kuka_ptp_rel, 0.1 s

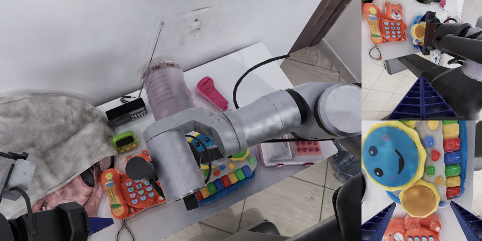R joints -119 -4 76 -65 -101 92 93, 287 140 60, 3 -18 -98, -99 9 -5, 103. L joints 68 104 105 -92 148 107 66, 236 305 302, 2 -57 -82, 1 -82 57, 3. Camera 186 199 746, 33 -15 -93, -42 -91 0

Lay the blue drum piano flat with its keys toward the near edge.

R: PTP_REL {A1 -0.52, A2 -2.03, A3 -1.35, A4 -0.97, A5 -1.09, A6 1.03, A7 -0.13}
R: GRIP(103.4)
L: GRIP(2.4)
